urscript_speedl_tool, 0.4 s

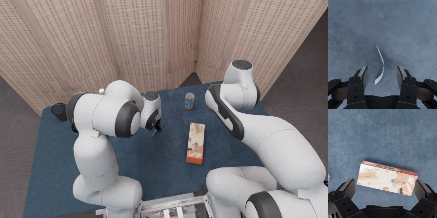R 269 823 507, 1 100 -2, 5 -2 -100, 85. L -72 1078 571, 0 100 -1, -74 1 67, 42. Camera 1127, -1 83 55, 100 2 0

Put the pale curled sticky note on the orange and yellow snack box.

speedl(in_tool([0.000, 0.000, 0.000, 0.00, 0.00, 0.00]), a=5) # right
rq_move(0) # right
speedl(in_tool([0.004, 0.001, 0.048, 0.00, 0.00, 0.00]), a=5) # left
rq_move(131) # left
